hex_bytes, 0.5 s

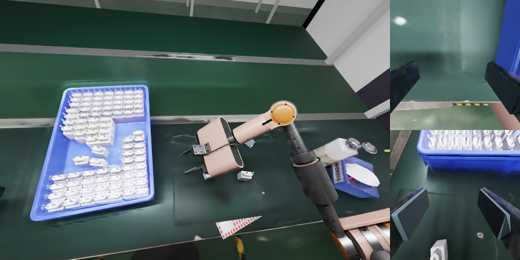R 38 468 152, -65 75 -16, -23 1 97, 57. L -479 475 51, 3 100 3, 99 -3 14, 78. Camera 572, 11 86 49, 99 -13 0

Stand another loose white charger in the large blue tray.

58874865686B7FE774416800800800800800800000
